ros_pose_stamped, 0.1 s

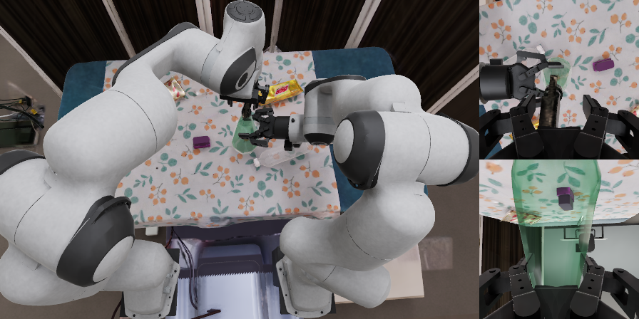R 440 -64 160, 19 94 -28, -98 20 1, 56. L 437 -58 313, 0 0 -100, 19 98 0, 59. Camera -31 -43 1077, 36 0 -93, -2 -100 -1
right_pose: {position: {x: 0.4401, y: -0.0640, z: 0.1600}, orientation: {x: -0.502, y: 0.623, z: 0.383, w: 0.462}}
right_gripper: {position: 0.0563}
left_pose: {position: {x: 0.4371, y: -0.0576, z: 0.3134}, orientation: {x: -0.094, y: -0.996, z: -0.001, w: 0.002}}
left_gripper: {position: 0.0591}

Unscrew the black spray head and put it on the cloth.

right_pose: {position: {x: 0.4391, y: -0.0618, z: 0.1588}, orientation: {x: -0.498, y: 0.618, z: 0.382, w: 0.474}}
right_gripper: {position: 0.0165}
left_pose: {position: {x: 0.4393, y: -0.0643, z: 0.3006}, orientation: {x: -0.088, y: -0.996, z: 0.002, w: 0.000}}
left_gripper: {position: 0.0592}
